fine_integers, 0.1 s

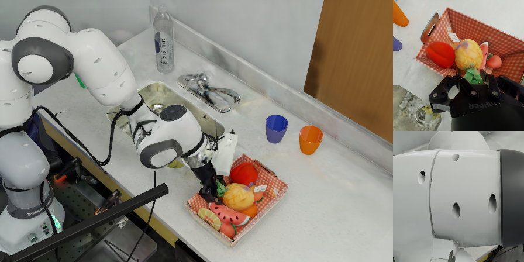R 387 -385 74, 19 -37 -91, -89 -46 1, 58. Camera -265 -872 1288, 49 44 -75, 67 -74 0
38692,-38459,7408,24547,-14868,5255,5846

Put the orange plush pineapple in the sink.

39030,-38869,7732,24629,-14618,5364,5770
